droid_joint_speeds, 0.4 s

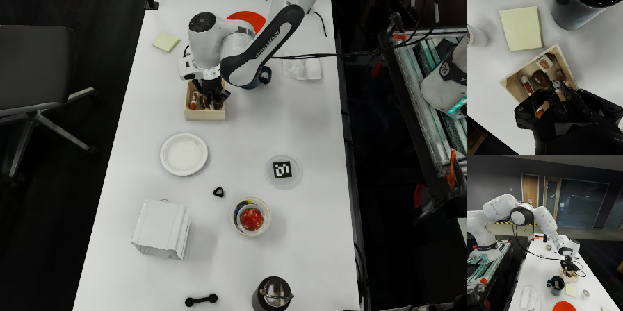R joints -16 64 9 -80 -13 142 -54, 685 -104 42, -2 0 -100, -80 60 2, 24. Camera 659 591 1012, -3 -45 -89, -100 6 0

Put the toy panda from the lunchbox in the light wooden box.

[0.02, 0.00, -0.02, 0.00, 0.00, 0.00, 0.01, 1.00]
